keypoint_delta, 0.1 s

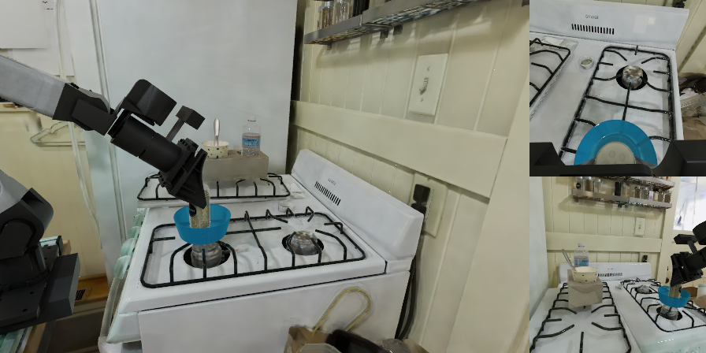R -130 231 532, 71 60 37, 46 0 -89, 40. Camera 367, 1 31 95, 100 -4 0

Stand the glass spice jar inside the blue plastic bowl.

R505509503509493490498493510
